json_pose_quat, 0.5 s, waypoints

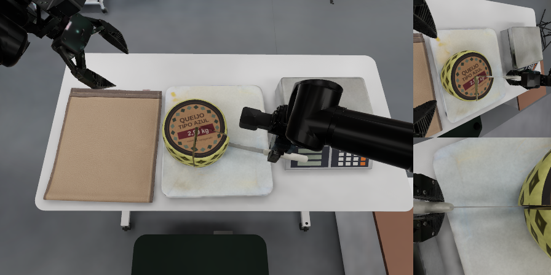R 440 -215 66, 0 2 -100, 97 -25 0, 16. L 562 189 300, -12 -63 -76, -98 18 0, 94. Camera 170 -9 866, 37 0 -93, 2 -100 1
{"right": {"position": [0.440, -0.215, 0.066], "rotation": [0.007, -0.792, -0.611, -0.006], "gripper": 0.016}, "left": {"position": [0.562, 0.189, 0.300], "rotation": [0.264, 0.601, -0.722, 0.219], "gripper": 0.094}}

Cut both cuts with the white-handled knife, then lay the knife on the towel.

{"right": {"position": [0.441, -0.214, 0.064], "rotation": [-0.009, -0.794, -0.607, 0.012], "gripper": 0.000}, "left": {"rotation": [0.264, 0.601, -0.722, 0.218], "gripper": 0.095}}
